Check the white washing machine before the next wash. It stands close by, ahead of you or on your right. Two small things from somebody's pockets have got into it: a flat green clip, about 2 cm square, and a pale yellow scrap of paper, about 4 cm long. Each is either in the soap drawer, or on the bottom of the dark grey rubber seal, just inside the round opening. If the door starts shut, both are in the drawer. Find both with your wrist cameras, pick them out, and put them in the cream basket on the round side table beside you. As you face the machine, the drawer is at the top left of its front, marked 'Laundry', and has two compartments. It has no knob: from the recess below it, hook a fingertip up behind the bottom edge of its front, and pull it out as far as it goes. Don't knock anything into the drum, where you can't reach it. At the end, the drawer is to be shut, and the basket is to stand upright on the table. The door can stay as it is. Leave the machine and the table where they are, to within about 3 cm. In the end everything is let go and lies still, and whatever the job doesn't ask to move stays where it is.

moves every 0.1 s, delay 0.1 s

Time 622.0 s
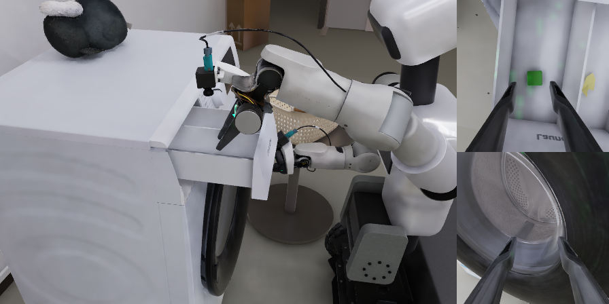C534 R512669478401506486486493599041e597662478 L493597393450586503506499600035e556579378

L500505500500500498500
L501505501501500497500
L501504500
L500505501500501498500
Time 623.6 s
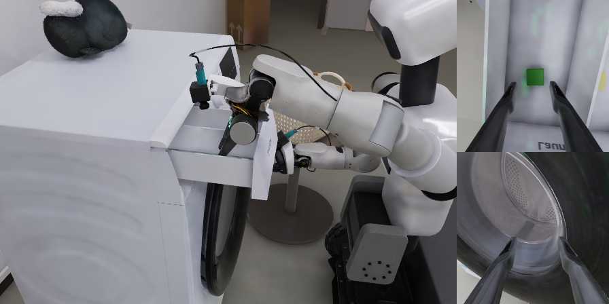C534 R512669478401506486486493599041e597662478 L493602392458591503506499600035e553581378

L500504500
L500505500499500498500
L501505500499500498500
L501504500
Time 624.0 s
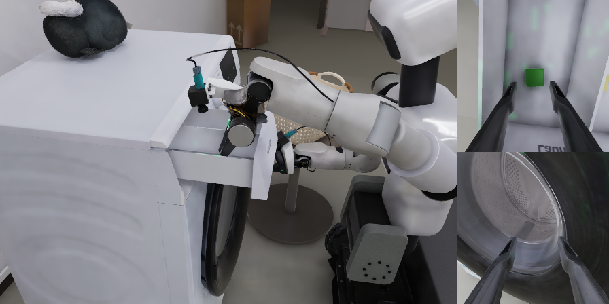C534 R512669478401506486486493599041e597662478 L493604393460592503506500600035e552582379

L500504500500500498500
L500505500500500497500
L500505500
L500505500500500498500
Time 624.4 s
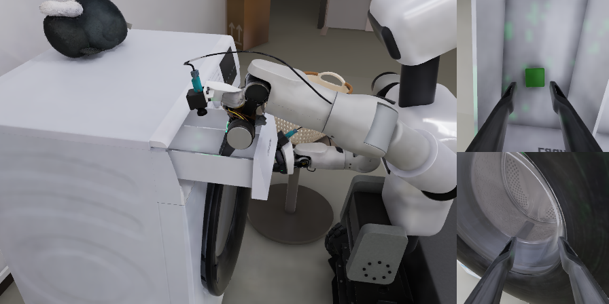C534 R512669478401506486486493599041e597662478 L493605393463593503507500600035e552583380

L500505500500500497500
L501504500
L501504500
L500504500500500498500
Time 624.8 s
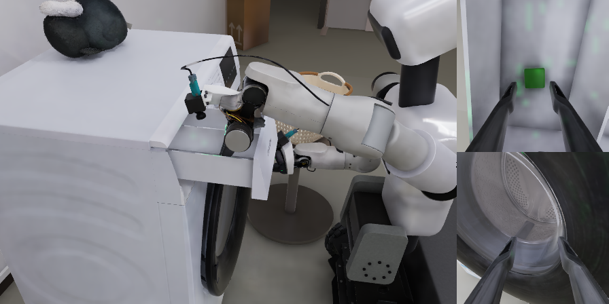C534 R512669478401506486486493599041e597662478 L493607393465594503507500600035e551584380

L500503500
L500505500500500498500
L500505500500500498500
L500504500
